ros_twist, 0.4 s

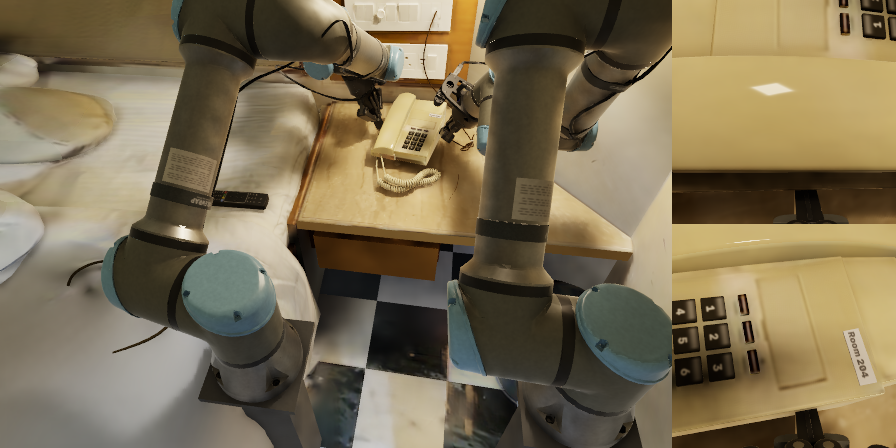R 705 -47 237, 45 38 -81, 86 -41 29, 0. L 742 127 225, -9 -36 -93, -97 22 0, 0. Camera -328 2 1023, 65 17 -74, 17 -98 -8

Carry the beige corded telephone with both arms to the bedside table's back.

right_twist: {linear: {x: 0.015, y: 0.004, z: -0.039}, angular: {x: 0.00, y: 0.00, z: 0.00}}
right_gripper: {position: 0.000}
left_twist: {linear: {x: 0.013, y: 0.006, z: -0.039}, angular: {x: 0.00, y: 0.00, z: 0.00}}
left_gripper: {position: 0.000}
